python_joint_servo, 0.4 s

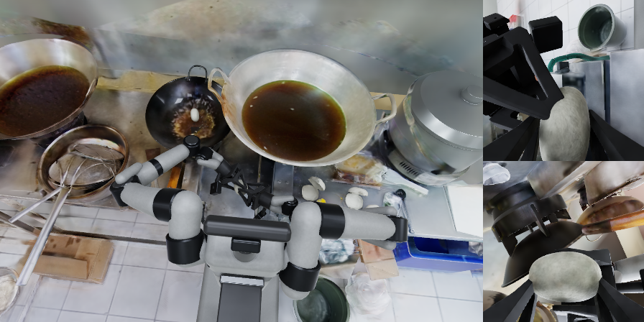R joints -43 67 -95 -130 -121 21 -3, 287 21 194, 49 83 -26, -70 55 45, 47. L joints -40 53 -51 -107 -30 -71 -38, 290 31 190, -37 -67 -64, 6 67 -74, 40. Camera -177 2 1185, 51 3 -86, 9 -100 1
right.servo_j([-0.753, 1.177, -1.652, -2.277, -2.115, 0.358, -0.052])
right.gripper.move(0.047)
left.servo_j([-0.691, 0.933, -0.882, -1.859, -0.531, -1.231, -0.666])
left.gripper.move(0.040)

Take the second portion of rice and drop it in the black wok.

right.gripper.move(0.046)
left.servo_j([-0.695, 0.933, -0.886, -1.859, -0.529, -1.228, -0.667])
left.gripper.move(0.033)
